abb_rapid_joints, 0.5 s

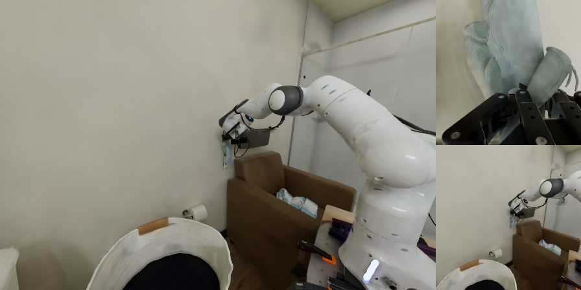R joints -19 49 1 -76 56 182 -55, 834 -356 225, 77 -28 -57, 33 94 -1, 18. Camera 111 537 446, 65 -73 -22, -74 -67 1
MoveAbsJ [-18.9,49.4,1.2,-75.5,56.3,181.7,-55.1], vmax, fine, tool0;
g_MoveTo 17.8;

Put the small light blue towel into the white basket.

MoveAbsJ [-10.3,39.7,-2.9,-87.9,59.2,185.7,-51.2], vmax, fine, tool0;
g_MoveTo 0.0;
